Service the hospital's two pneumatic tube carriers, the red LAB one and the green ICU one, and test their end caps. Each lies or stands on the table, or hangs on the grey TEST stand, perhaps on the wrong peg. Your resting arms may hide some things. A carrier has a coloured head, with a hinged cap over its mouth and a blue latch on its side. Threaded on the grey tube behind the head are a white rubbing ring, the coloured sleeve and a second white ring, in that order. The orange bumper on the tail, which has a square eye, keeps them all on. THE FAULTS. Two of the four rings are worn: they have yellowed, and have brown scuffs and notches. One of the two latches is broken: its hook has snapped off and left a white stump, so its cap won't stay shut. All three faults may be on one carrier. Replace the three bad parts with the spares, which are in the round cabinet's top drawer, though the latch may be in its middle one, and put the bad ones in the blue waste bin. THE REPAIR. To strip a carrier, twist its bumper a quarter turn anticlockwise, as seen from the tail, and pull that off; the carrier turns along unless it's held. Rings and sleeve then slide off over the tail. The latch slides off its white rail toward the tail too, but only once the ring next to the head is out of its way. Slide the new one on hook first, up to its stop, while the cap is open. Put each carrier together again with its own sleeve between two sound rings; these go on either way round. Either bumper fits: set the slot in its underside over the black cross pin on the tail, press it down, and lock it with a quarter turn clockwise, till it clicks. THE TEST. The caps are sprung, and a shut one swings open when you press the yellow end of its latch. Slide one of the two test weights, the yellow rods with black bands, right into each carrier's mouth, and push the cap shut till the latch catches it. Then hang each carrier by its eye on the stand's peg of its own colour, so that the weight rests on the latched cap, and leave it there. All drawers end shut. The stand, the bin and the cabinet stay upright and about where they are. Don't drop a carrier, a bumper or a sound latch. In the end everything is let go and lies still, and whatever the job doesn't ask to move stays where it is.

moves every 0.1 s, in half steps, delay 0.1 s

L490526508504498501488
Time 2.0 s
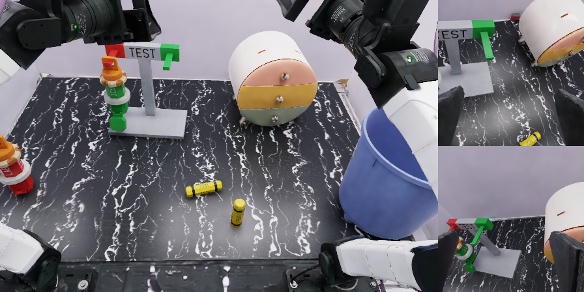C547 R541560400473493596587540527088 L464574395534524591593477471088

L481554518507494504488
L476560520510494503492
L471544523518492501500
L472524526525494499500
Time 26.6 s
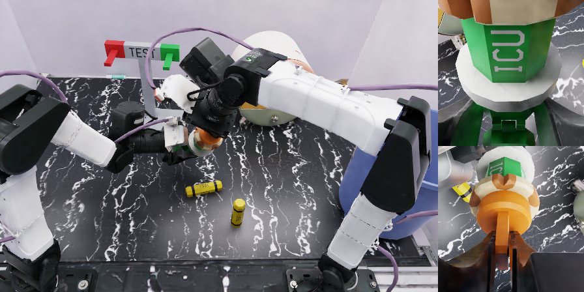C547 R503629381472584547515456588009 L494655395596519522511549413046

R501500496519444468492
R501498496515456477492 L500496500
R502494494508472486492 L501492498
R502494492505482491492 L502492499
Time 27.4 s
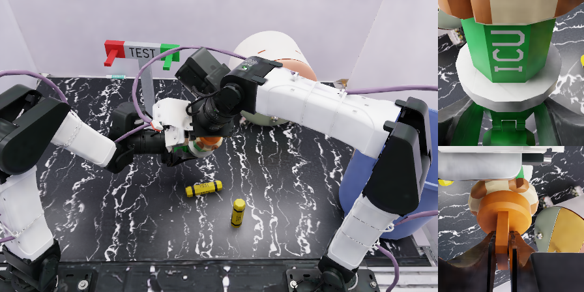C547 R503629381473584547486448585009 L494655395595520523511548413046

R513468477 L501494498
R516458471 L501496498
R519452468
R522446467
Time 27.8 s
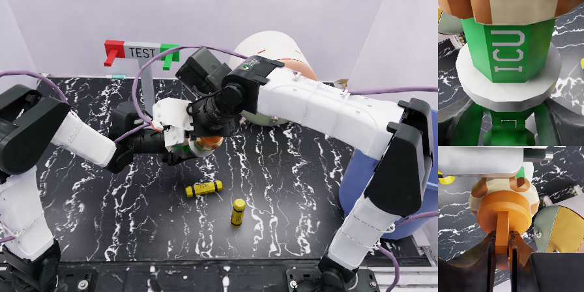C547 R503627380473584547485448584009 L495654394596518521510549414046

R520454472 L498506501
R517462476 L496508501
R513470483 L495508503
R508470488 L495508503
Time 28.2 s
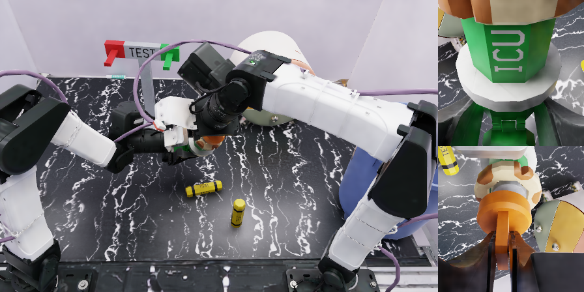C547 R505625378474585546484450585009 L495654394596517522510550414046

R503468490 L498508499
R500468492503500505492 L499506498
R500470494505500505492 L499506498
R500480494 L499506498
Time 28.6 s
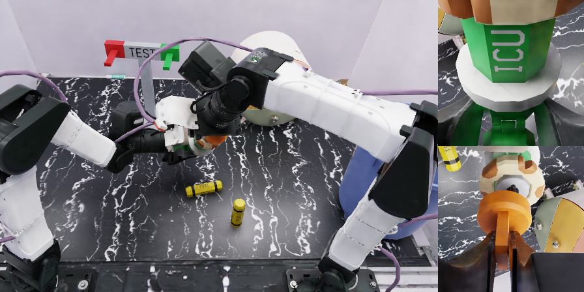C547 R505623377473585546483449584009 L494654395596518523511549414046

R503492497 L499504498
hold
R499504502
R499504504
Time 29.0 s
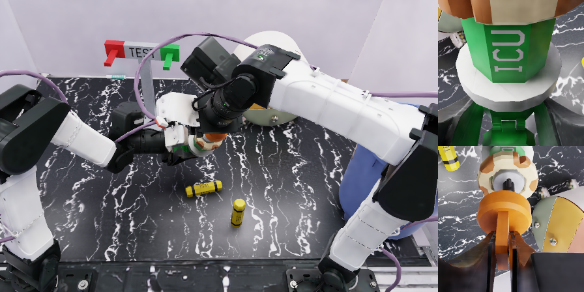C547 R506621376472584547484448584009 L494655395596519523511549413046

R497504503
R498504501
R498504501
R498504501
R498504501
R498504501
R498502501
R501496480494496498492
R506488456488492497492
R502516418474486489492
R499546390461482483492
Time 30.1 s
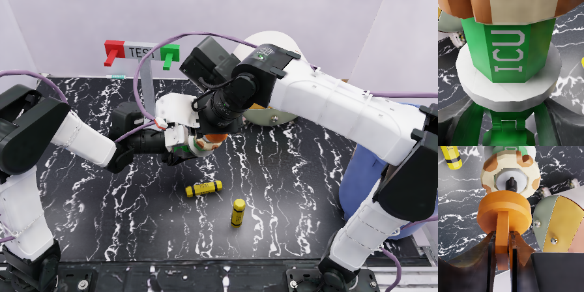C547 R505620373473585545482450584009 L494655395596519523511549413046

R493588382450486478492
R487618389443492472492
R483648404443498466492
R482664414446502462492
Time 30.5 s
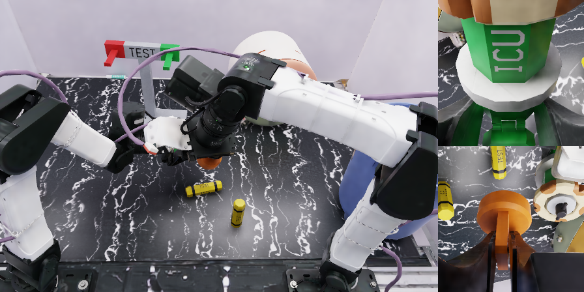C547 R501631359478594525472469591009 L494655395596519523511549413046

R482660422453502466492
R478648430460504472492
R476624444468504479492
R478610452476502483492
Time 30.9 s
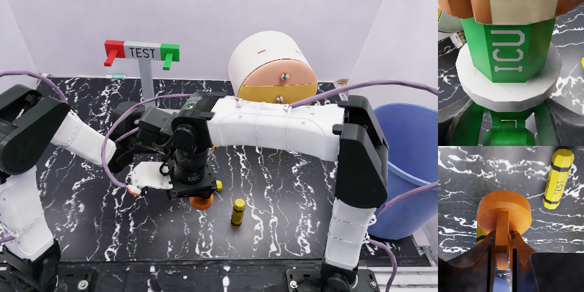C547 R497653350495600507469491595009 L494655395596519523511549413046

R489588464480502488492
R500572471486502492492
R508564479489502495492
R511562482491500495492
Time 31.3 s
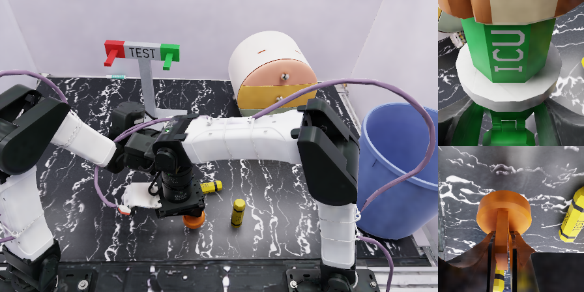C547 R494663347498600503470496595009 L494655395596519523511549413046

R513562483491500495492
R513560483489500495492
R513546483489500495492
R513534483491500495492
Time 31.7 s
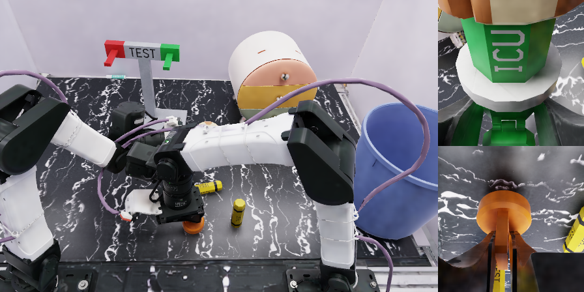C547 R493669347497600503470496595009 L494655395596519523511549413046

R517524484491500493492
R519522482491500493492
R521520483490498491492
R522520481490498491492
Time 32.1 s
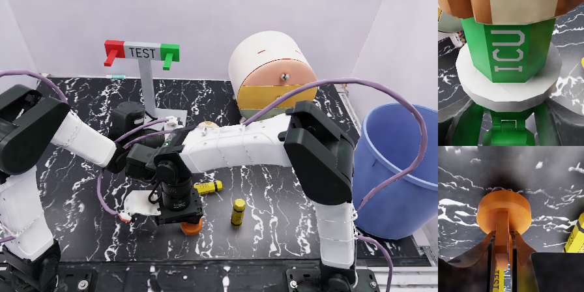C547 R493670347496600503471496595009 L494655395596519523511549413046

R519518482492498492492
R516512488493498494492
R508506492
R503502497
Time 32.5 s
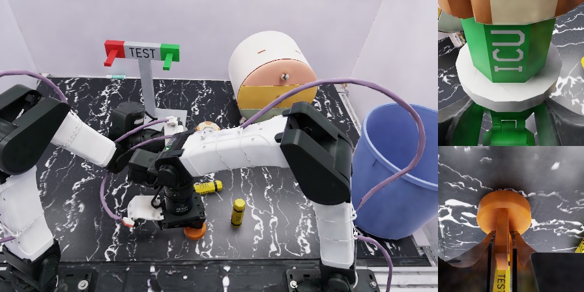C547 R495672345499600500470500596009 L494655395596519523511549413046

hold
hold
hold
R502500501501500498540
R502500501501500498540
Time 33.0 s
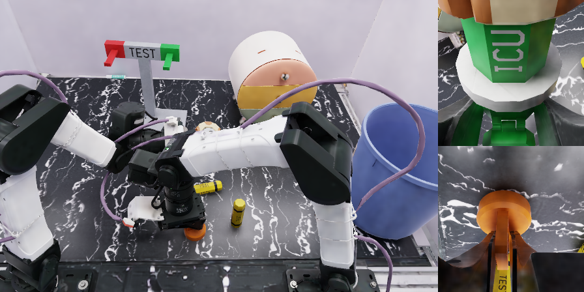C547 R495672345499600499470500596013 L494655395596519523511549413046

R502500501501500498540
R502498501500500500540
R502498501500500500538
R502498501500500500524
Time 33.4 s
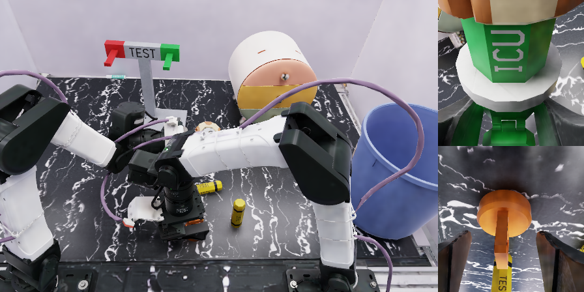C547 R495672345499600499470501596085 L494655395596519523511549413046

hold
hold
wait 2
R502462501
R501428502
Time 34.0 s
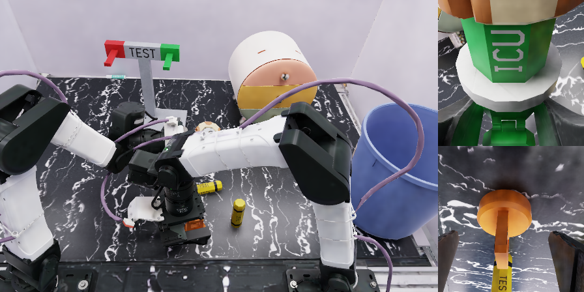C547 R495672345500600499470501596087 L494655395596519523511549413046

R503390503500502506500
R500362508502502515500
R526346511503508536500
R552340516500512554500
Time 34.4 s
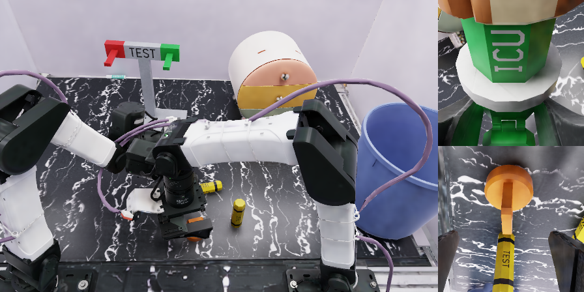C547 R496659344498600499470501596087 L494655395596519523511549413046

R563340536503514571500
R562350546505512580500
R534372572517502583500
R508390591525492584500
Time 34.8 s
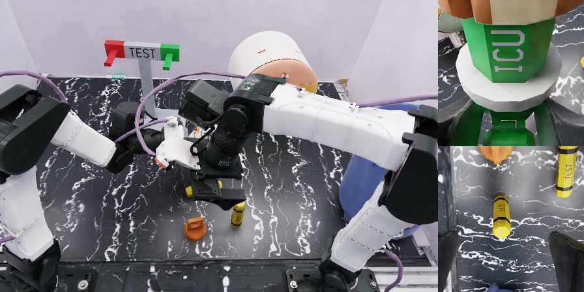C547 R509635351463593504483489598087 L494655395596519523511549413046

R486418619541482578500
R475434636553476573500
R473456629558474560500
R473462621560474552500
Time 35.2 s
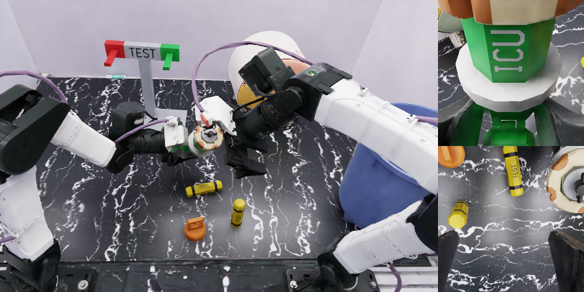C547 R513630368438577516488471595087 L494655395596519523511549413046

R453466589552476539500
R435464563541480532500
R422464541533486524500
R422476528522490518500
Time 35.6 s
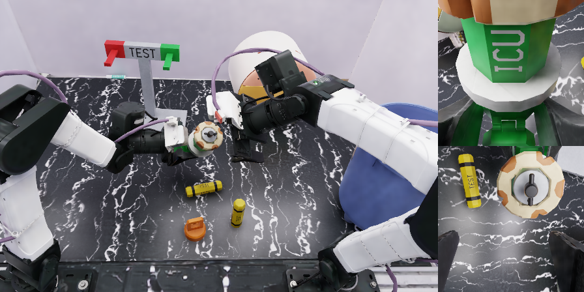C547 R509629377428566522486455588087 L494655395596519523511549413046

R442484521515494514500
R466482524511500511500
R483480524509504511500
R486480521509504511500
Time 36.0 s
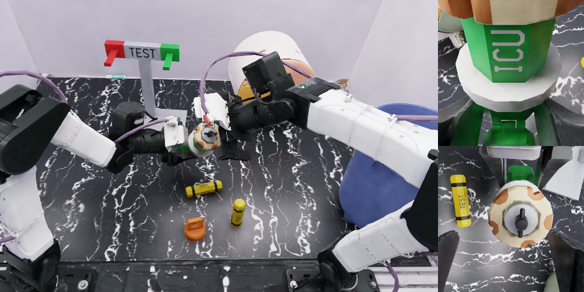C547 R503630378426564521482452586087 L494655395596519523511549413046

R486482521508504508500
R486482519508506508500
R489484518506504508500
R490486514505504505500
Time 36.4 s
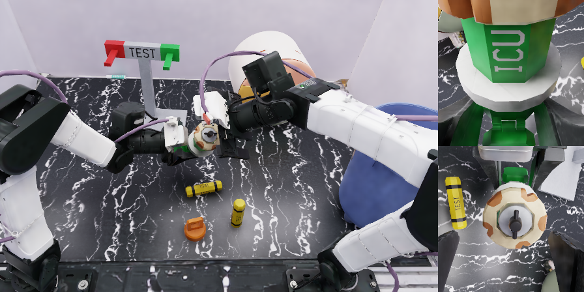C547 R503629379425562523485449585087 L494655395596519523511549413046

R493492509
R497496503
hold
hold
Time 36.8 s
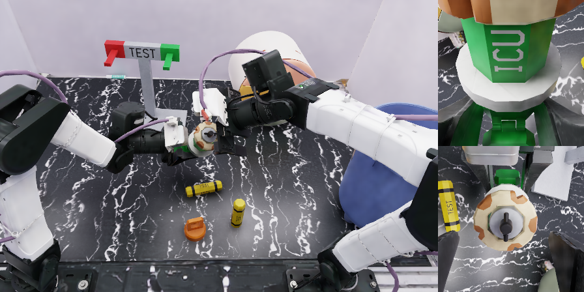C547 R502628380424560525487448585087 L494655395596519523511549413046

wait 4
R496508505499498502500
R491516510499498504500
R491516510
R491522512499496504500
R492526508499496504500
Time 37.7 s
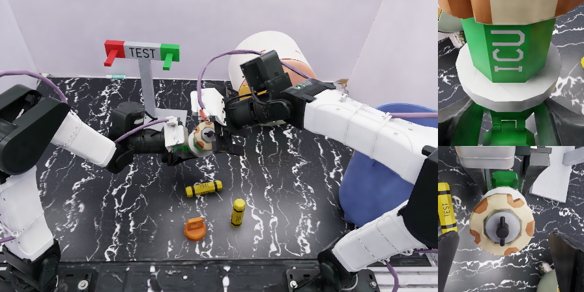C547 R500629382424560525487448584087 L494655395596519523511549413046

R492526506496494505500
R493526504496494505500
R492522506496494505500
R493522509498496506500
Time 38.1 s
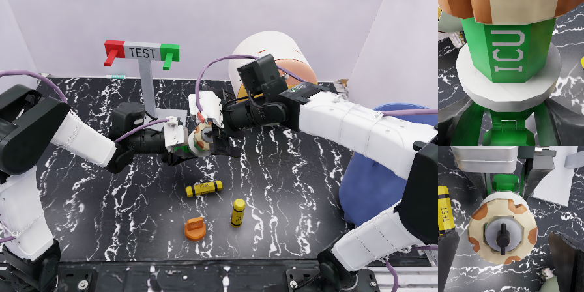C547 R499631382423559523486448584087 L494655395596519523511549413046

R495522509498496506500
R498520506
R501514504
R503510503
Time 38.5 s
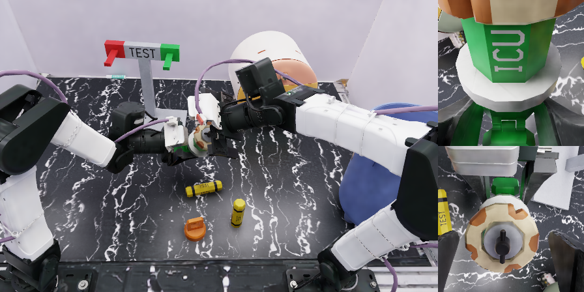C547 R498633383422558523486448584087 L494655395596519523511549413046

R504510501
R506510502
R504510499
R502506499
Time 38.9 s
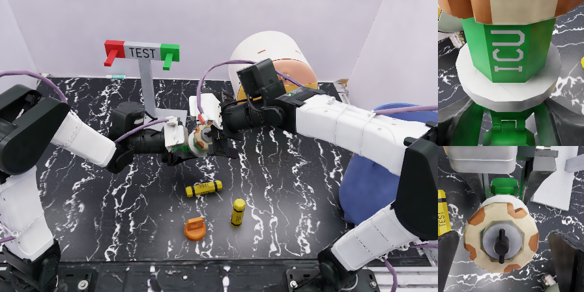C547 R498634384421557523487448585087 L494655395596519523511549413046

R499504498
hold
hold
hold
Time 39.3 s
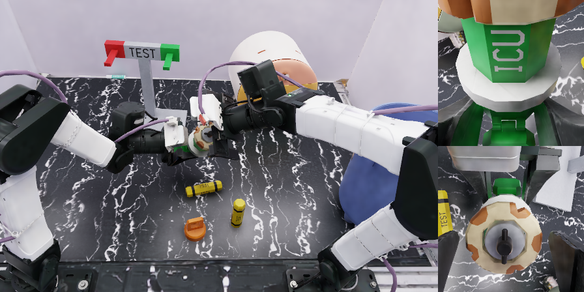C547 R498634383421557522486449585087 L494655395596519523511549413046

hold
R500500500501500498460
R502500501501500498460
R502500501501500498460
R500500500501500498460
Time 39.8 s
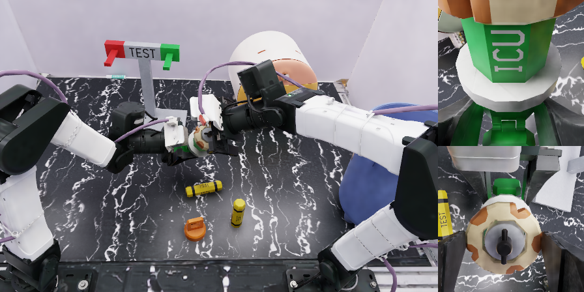C547 R498634383421557522486448585070 L494655395596519523511549413046

R502500501501500498460
R502500501501502498460
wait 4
R505488495
R511478491
R515466483
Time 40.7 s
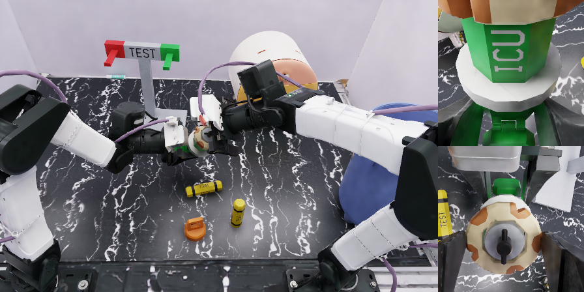C547 R498634383421557522486449585070 L494655394596519523511549413046

R518454480
R520444474
R520438474
R530432475499506502490
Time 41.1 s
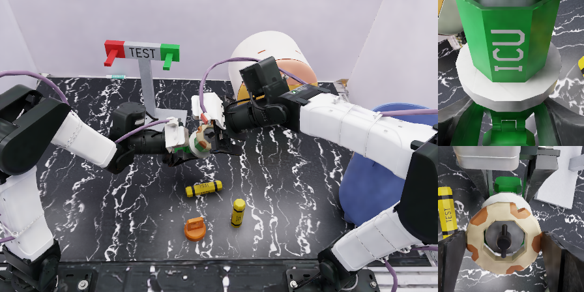C547 R501631381422559522486450585070 L495655394596519522510549413046

R533426478497508503490
R567422491486528505490
R598420504476548506490
R628420510465566507490
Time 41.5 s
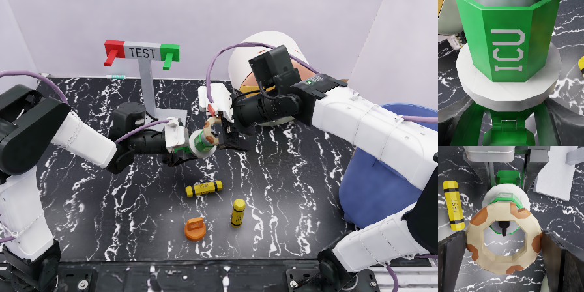C547 R508623380425560526493453588070 L495655394596519522510549413046

R638420505461574508490
R638424490460576510490
R636428479459578512490
R637432469461582512490
